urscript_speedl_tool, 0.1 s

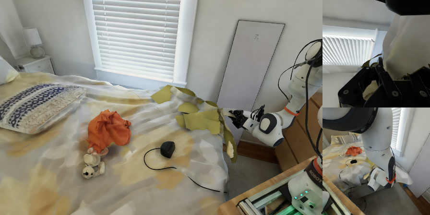R 510 679 952, -40 13 91, 14 99 -9, 37. Camera 712, 2 56 83, 100 -4 0

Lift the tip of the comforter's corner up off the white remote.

speedl(in_tool([0.004, -0.034, -0.004, 0.01, -0.03, 0.00]), a=5)
rq_move(255)
